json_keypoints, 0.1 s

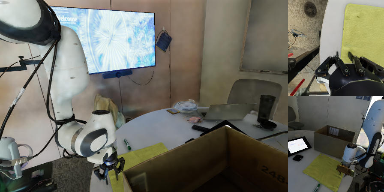R 424 165 20, 0 0 -100, 100 -1 0, 44. Camera 367 -367 585, 40 86 -31, 90 -43 -5
{"arm": {"points": [424.6, 164.6, 139.9, 392.1, 165.2, 20.1, 456.2, 164.8, 19.8]}}

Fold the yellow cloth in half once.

{"arm": {"points": [425.5, 164.0, 130.1, 393.1, 164.9, 10.2, 457.0, 164.3, 10.0]}}
